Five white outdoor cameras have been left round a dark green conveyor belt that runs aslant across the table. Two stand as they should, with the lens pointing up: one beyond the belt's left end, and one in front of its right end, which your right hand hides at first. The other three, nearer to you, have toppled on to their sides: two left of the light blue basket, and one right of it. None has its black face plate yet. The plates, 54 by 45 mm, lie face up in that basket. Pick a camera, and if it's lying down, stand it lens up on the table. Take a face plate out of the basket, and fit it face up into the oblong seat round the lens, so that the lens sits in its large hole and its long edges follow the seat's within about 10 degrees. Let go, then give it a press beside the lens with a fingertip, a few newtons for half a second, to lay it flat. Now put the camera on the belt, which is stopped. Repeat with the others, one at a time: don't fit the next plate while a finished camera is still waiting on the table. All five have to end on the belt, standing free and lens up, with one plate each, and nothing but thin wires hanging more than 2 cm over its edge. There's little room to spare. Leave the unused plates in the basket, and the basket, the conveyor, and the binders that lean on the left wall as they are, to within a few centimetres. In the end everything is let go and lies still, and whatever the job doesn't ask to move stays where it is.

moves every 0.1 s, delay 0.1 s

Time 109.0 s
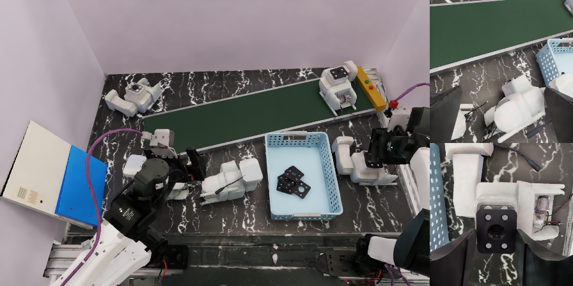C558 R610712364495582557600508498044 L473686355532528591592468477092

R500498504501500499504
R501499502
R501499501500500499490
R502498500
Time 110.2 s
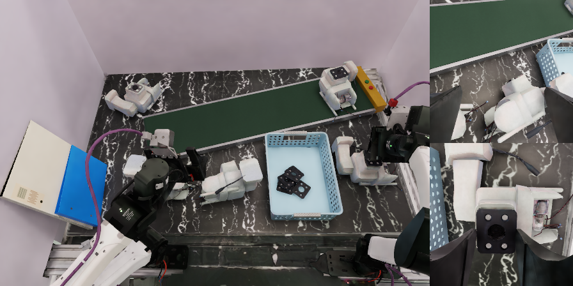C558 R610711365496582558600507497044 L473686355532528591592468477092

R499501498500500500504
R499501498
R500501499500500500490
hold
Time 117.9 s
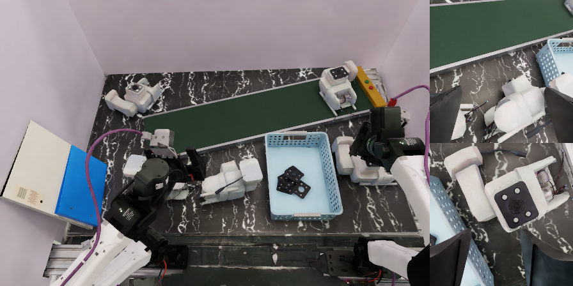C558 R602705362532578554587499450056 L473686355532528591592468477092

R515493501505535492532
R515489502506535491524
R515487501507535491500
R516488500506534490500
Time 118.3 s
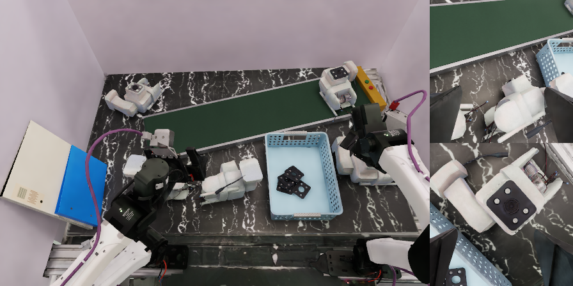C558 R603707363550575544569496428088 L473686355532528591592468477092

R516490497506534490500
R515490496506533490500
R515489495505533489500
R514488495505533489500
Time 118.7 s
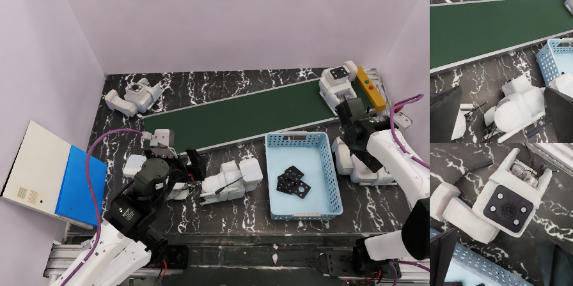C558 R604708365564571529545496411088 L473686355532528591592468477092

R515488494504533489500
R515490492504530488500
R516492490503528488500
R515493489502523489500
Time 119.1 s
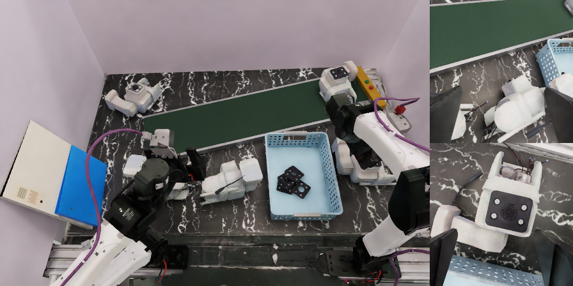C558 R606709366574567512517498402088 L473686355532528591592468477092

R514493491501519490500
R513490492500512492500
R513490493499508492500
R512491494498504493500
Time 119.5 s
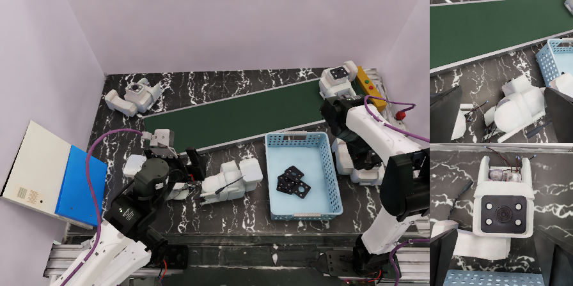C558 R607711365577564500500501400088 L473686355532528591592468477092

R511490495497502493500
R510490495497501494500
R510490495496500494500
R510490495496500494500
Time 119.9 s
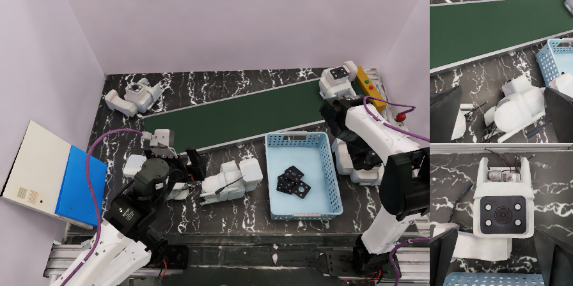C558 R607711365577563499497502400088 L473686355532528591592468477092

R510490494496500494500
R510490494496500494500
R509490495496500494500
R507492496496500496500
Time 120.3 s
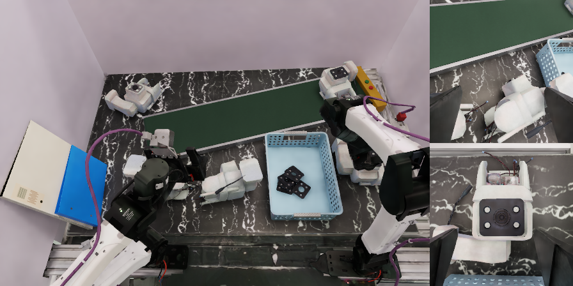C558 R608710365578562499497502400088 L473686355532528591592468477092

R505495498498500497500
R503498498
hold
hold
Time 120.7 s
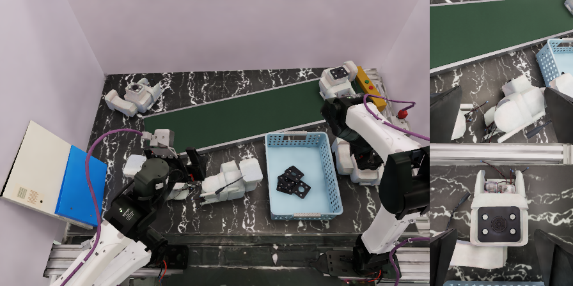C558 R610708364581559497497499400088 L473686355532528591592468477092

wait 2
R502506499
R505511498
R507517498
R508520499500500501500
R507517502
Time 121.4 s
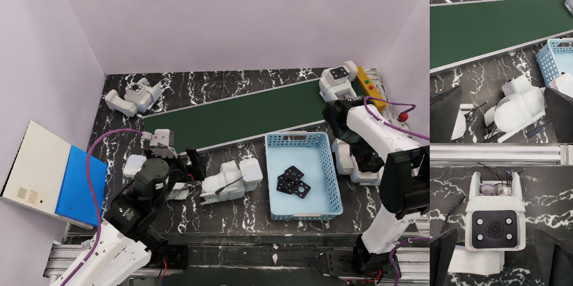C558 R612711363581558495496497400088 L473686355532528591592468477092

R505515503
R504513503
R502509503
R502508504
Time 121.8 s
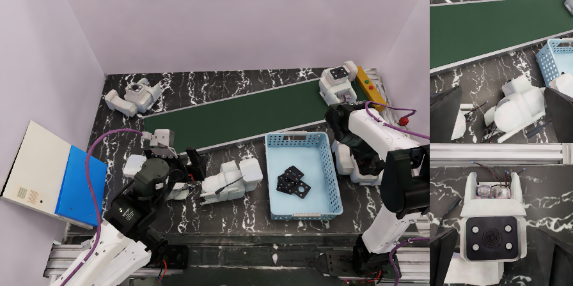C558 R613715362581559494495497400088 L473686355532528591592468477092

R503508503
R503510502
R504510502
R502507502
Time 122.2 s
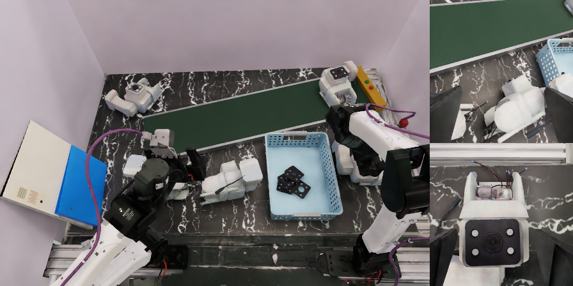C558 R614717363581559495495497400088 L473686355532528591592468477092

R501505503
R500503502
R500502502
R500502501
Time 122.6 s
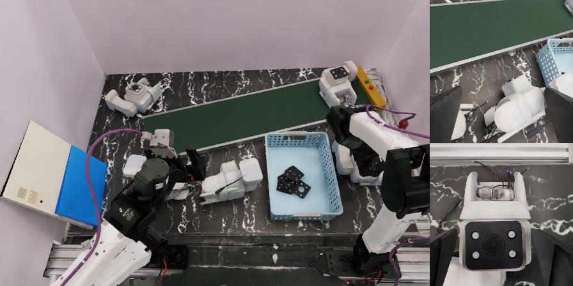C558 R615718363581559495495498400088 L473686355532528591592468477092

R500502501
hold
hold
hold
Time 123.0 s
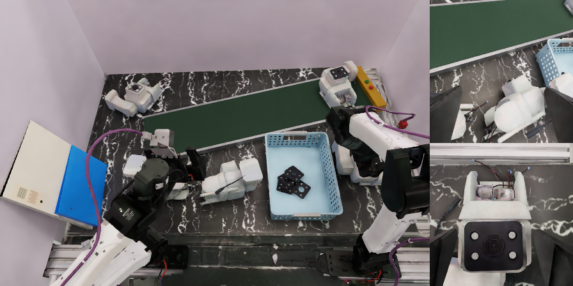C558 R615719363581559496496498400088 L473686355532528591592468477092

hold
hold
hold
hold
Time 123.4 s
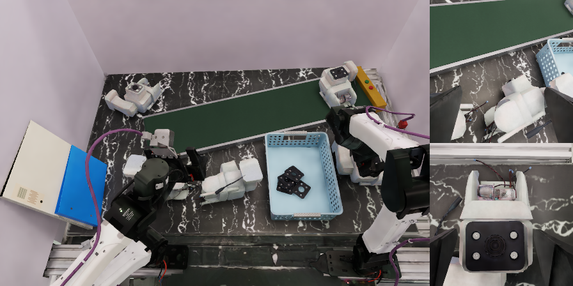C558 R615719363581559496497498400088 L473686355532528591592468477092

hold
hold
hold
R500500499500501500460
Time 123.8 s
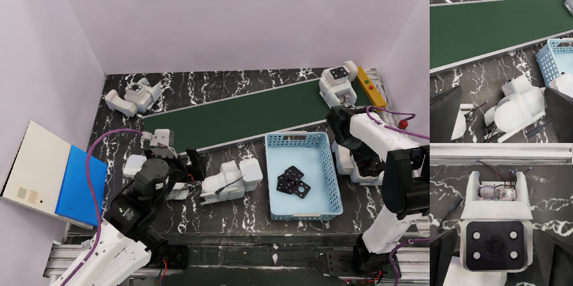C558 R615719363581559497497499400088 L473686355532528591592468477092

R500500499500501500460
R500500499500501500460
R500500499500501500460
R500500499500501500460
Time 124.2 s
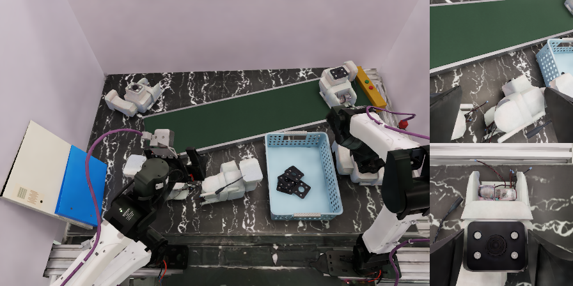C558 R615719363581559497497499400064 L473686355532528591592468477092

R500500499500500500460
R500496499
R500492500
R499481499
R499470498
R497451499501496500490
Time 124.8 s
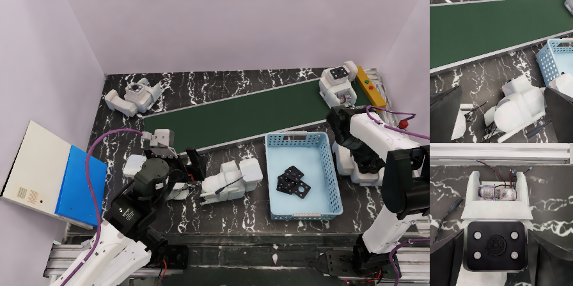C558 R615718363581559496497497400064 L473686355532528591592468477092

R495438500502493500490
R491429501502488501490
R489426501500483500490
R485432505497478499490
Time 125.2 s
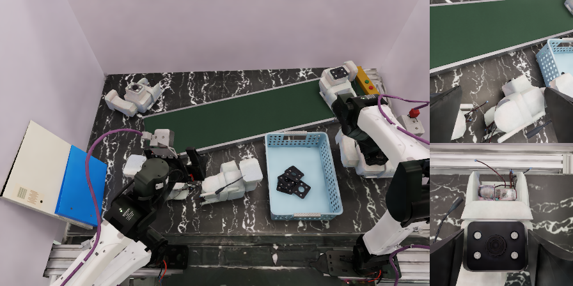C558 R614702364580560501500502400064 L473686355532528591592468477092

R483438510496474498490
R483446516496472498490
R483451521497470497490
R482456525499470498490
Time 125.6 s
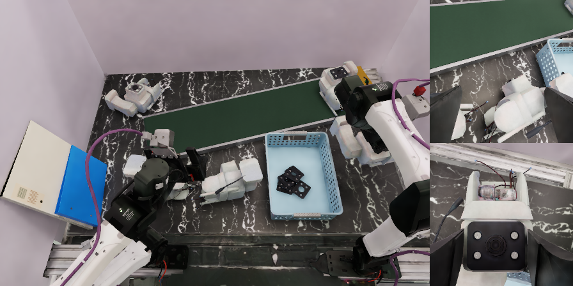C558 R609686366578560517522499402064 L473686355532528591592468477092

R480459530501469499490
R477462537503469500490
R475465541504468502490
R472468545505467502490
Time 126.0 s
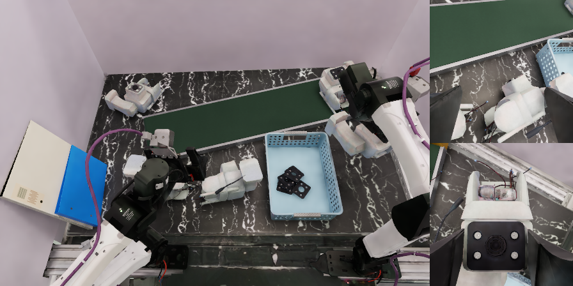C558 R606677370573560533546493411064 L473686355532528591592468477092

R471469547507467503490
R470470549508466504490
R469469551509466504490
R469469553510466505490
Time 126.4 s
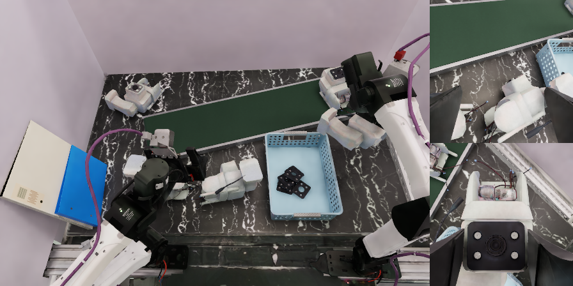C558 R600674378561563548568490427064 L473686355532528591592468477092

R468469556511466505490
R469474559511466505490
R469478562511466504490
R468482564511465504490
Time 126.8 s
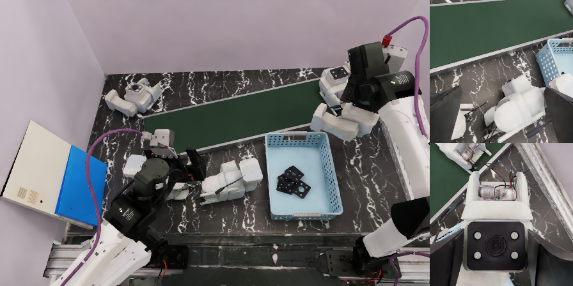C558 R594671387544565561585491448064 L473686355532528591592468477092

R466481565511465505490
R466481567513464506490
R465480568514464506490
R465485568515464506490
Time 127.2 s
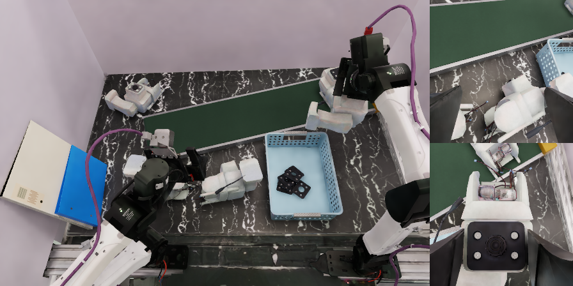C558 R589674398525570567596493472064 L473686355532528591592468477092

R465487568515464506490
R470483557516471505490
R471484556517473505490
R472486556518474505490
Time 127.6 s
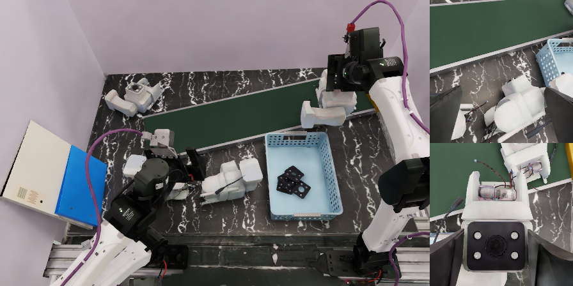C558 R584680409506572569600496496064 L473686355532528591592468477092

R473484555518476506490
R475491557518477506490
R477494555517479506490
R478492552518480505490
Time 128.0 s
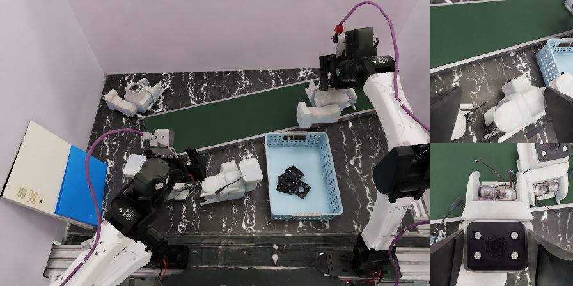C558 R581687417494573568599498511064 L473686355532528591592468477092

R480485546518483505490
R481481542519485505490
R482477539519487505490
R483476538519488506490
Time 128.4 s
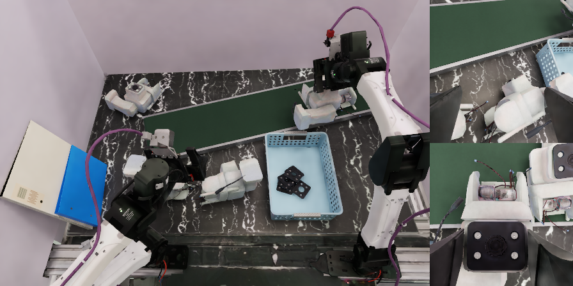C558 R579695422487573567598499520064 L473686355532528591592468477092

R485479537518489505490
R485481535517490505490
R486480532517490505490
R486479531517491505490
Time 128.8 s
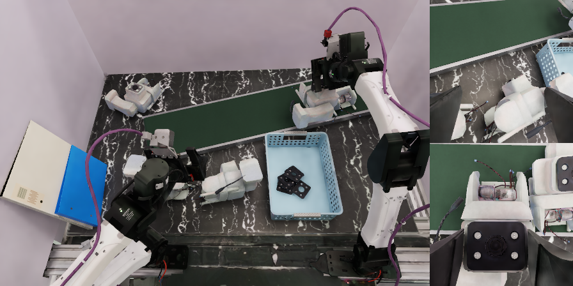C558 R578697425484572568597499523064 L473686355532528591592468477092

R487480530516491505490
R487485529515491505490
R487487527514491505490
R488486525513492505490
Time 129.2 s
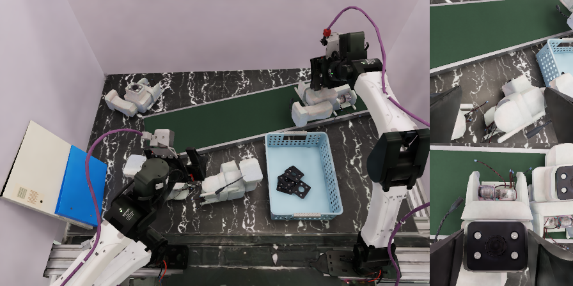C558 R577697427483570569597499525064 L473686355532528591592468477092

R488483524513492505490
R488480523514492505490
R488479523514492505490
R488479523514493505490
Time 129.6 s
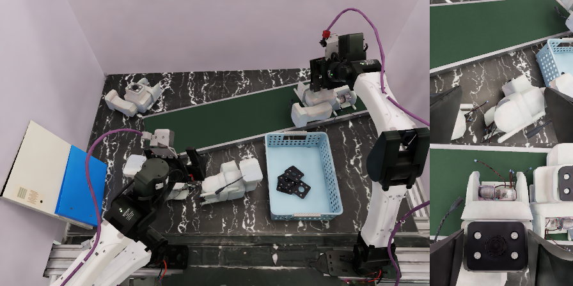C558 R577698427482570569597500525064 L473686355532528591592468477092

R488480522513493504490
R490482520512495503490
R492484516510496503490
R495485513509498502490
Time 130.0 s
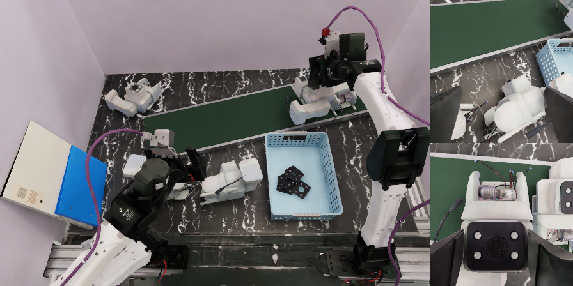C558 R576697430477566572595501530064 L473686355532528591592468477092

R497486510507499501490
R499490507505500500490
R500494503
R501496501
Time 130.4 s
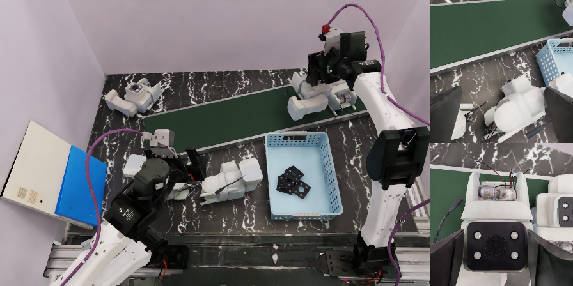C558 R574694433475561575595501532064 L473686355532528591592468477092

R501497500
R501498499
R501498499
R501498499
R501498499
R501498499
R501498499
R501498499
R501498499
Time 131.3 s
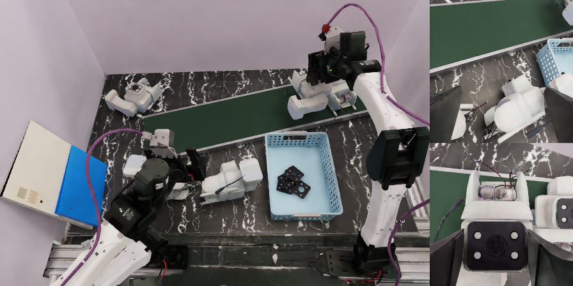C558 R574694433475560575595500532064 L473686355532528591592468477092

R500498499
R500498499
R500498499
R499498499
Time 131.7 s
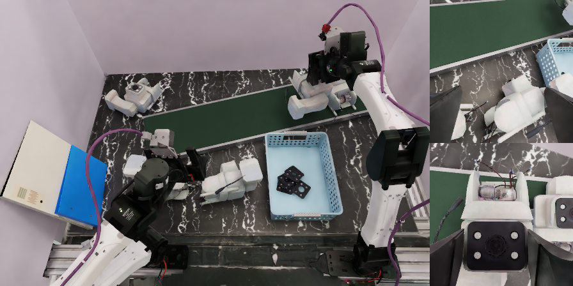C558 R575694434475560576595500531064 L473686355532528591592468477092

hold
hold
hold
hold
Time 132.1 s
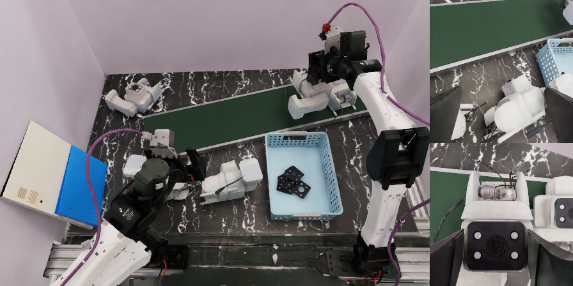C558 R575694434475560576595500531064 L473686355532528591592468477092

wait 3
R499502501
R499506502
R498514504
R497523507
R497532510
R497539511499499500490
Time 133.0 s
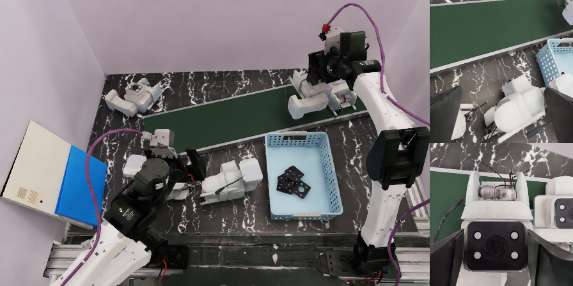C558 R575694434476560576595500531064 L473686355532528591592468477092

R498537510
R497537510
R497538508
R496536507
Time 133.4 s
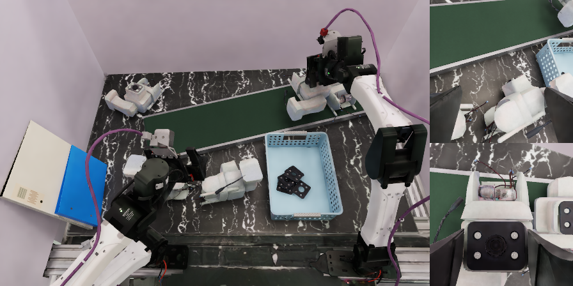C558 R575699436476560576595499531064 L473686355532528591592468477092

R496533507
R496532506
R496531504
R497532503
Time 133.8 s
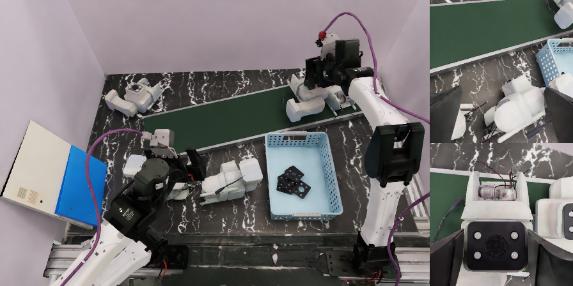C558 R575703437476560576595499531064 L473686355532528591592468477092

R497531502
R497530502
R497529502
R497527502
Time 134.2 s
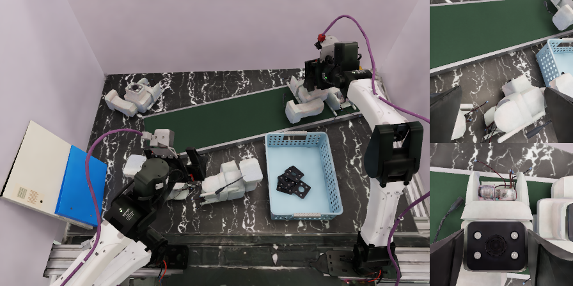C558 R575705437476559577595499531064 L473686355532528591592468477092

R497526502
R497525502
R497524501
R497524501
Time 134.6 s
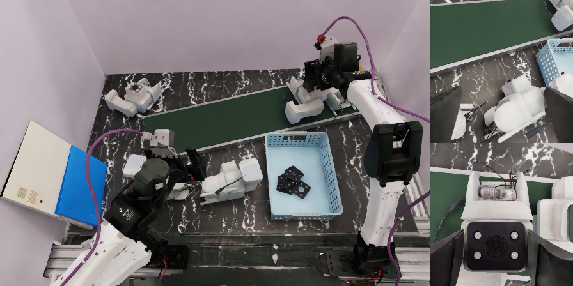C558 R575706437476559577595499531064 L473686355532528591592468477092

R497524501
R497523500
R497516499
R498506499
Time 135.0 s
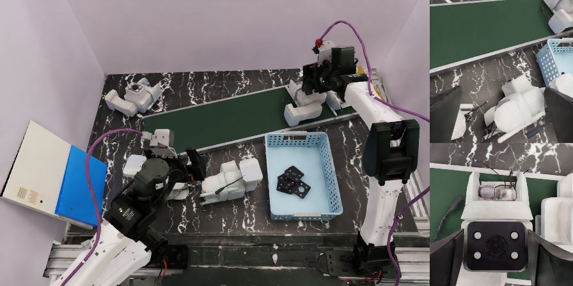C558 R574711438475561576595500531064 L473686355532528591592468477092

hold
hold
hold
hold
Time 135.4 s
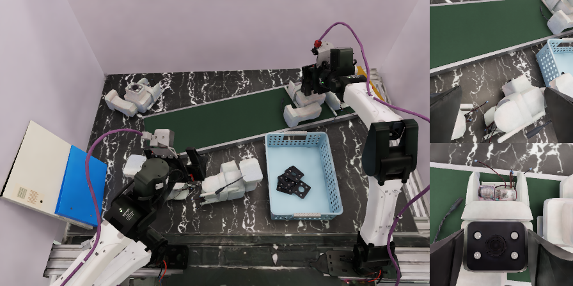C558 R574712438475560576595500532064 L473686355532528591592468477092

R500501499500500500526
R500500499500500500526
R500501499500500500525
R501502497
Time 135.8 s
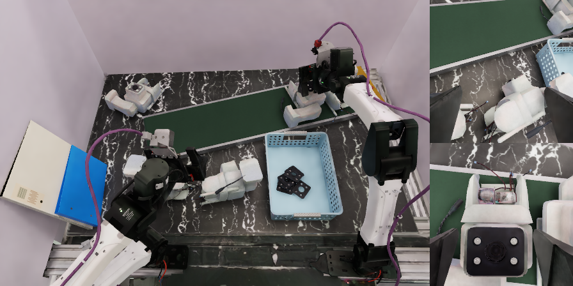C558 R574711438475559577595499532087 L473686355532528591592468477092

R501503496
R501503496
R500501496
R501498495 L504501500498499501500
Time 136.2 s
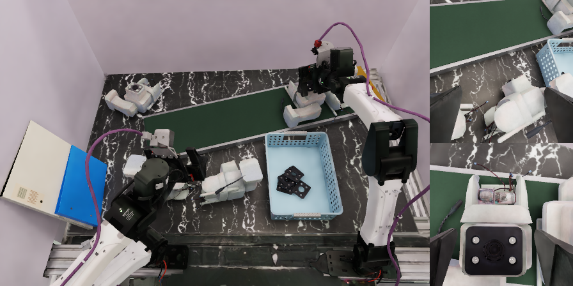C558 R574711439475559577595499532089 L473686355532528591592468477092

R501495495 L507502499497498502500
R502486492 L515503499493496504492
R503477490 L520503498490493506492
R507466482499501500500 L526502498486489508493
R511454476500503500500 L528505498483485510500
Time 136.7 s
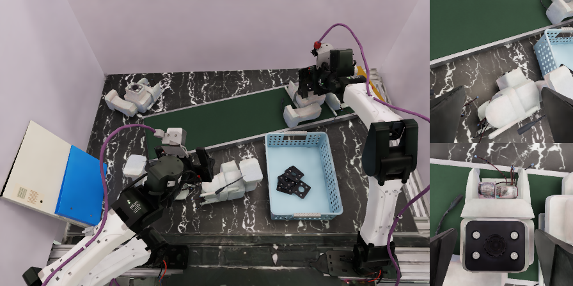C558 R574713436475562574595500532089 L480687354532536587593472477085

R516450468501505500500 L525507498482483511500
R520455462501507500500 L520509498483482512500
R523471462499508500500 L511509497486483510500
R529484462497511500500 L507505495488485509500
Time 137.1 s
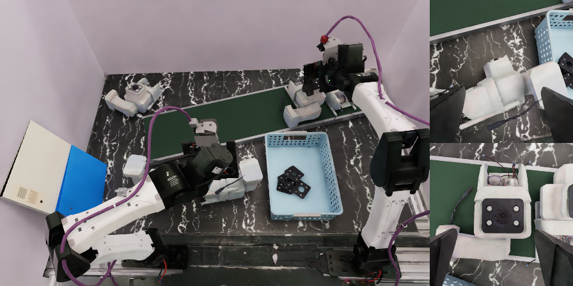C558 R575699428476560576595500531089 L494690354520556581597480490084

R532491462495512500500 L508504494488486509500
R534493459495513500500 L511505494488487511500
R528491468496511500500 L505505495491489510500
R529487469498512500500 L504506494490490511500
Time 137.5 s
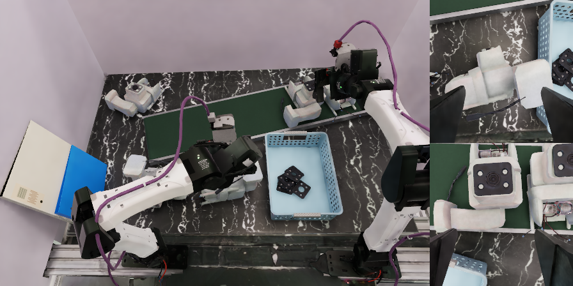C558 R582696417482563575597501523089 L502691353509566574599486501084

R530486468497513500500 L503505493490490511500
R535489462496514500500 L511502493489490511500
R531490469496513500500 L507505492490492510500
R533489470496513500500 L503508490489493511500
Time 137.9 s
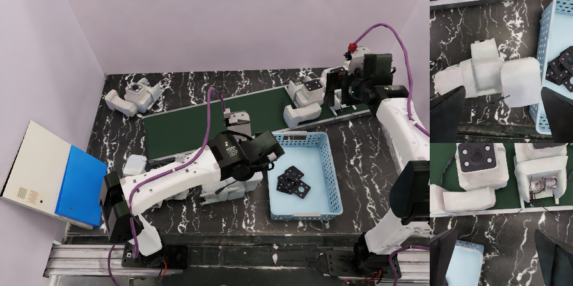C558 R589692408488564576599501514089 L508692353499573568599493510084

R534490471495514500500 L501508489488493510500
R538492466494516500500 L507507490488493510500
R533494471494514500500 L504507490490495509500
R535492473494515500500 L499509489490496510500
